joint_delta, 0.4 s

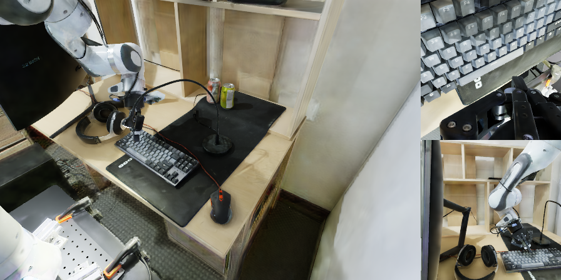R joints 21 35 2 -103 -13 99 -136, 452 128 92, -49 -42 -76, -13 -83 54, 0. Camera 94 -466 628, 62 44 -65, 58 -82 0

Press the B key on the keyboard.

R501526499503499523507500
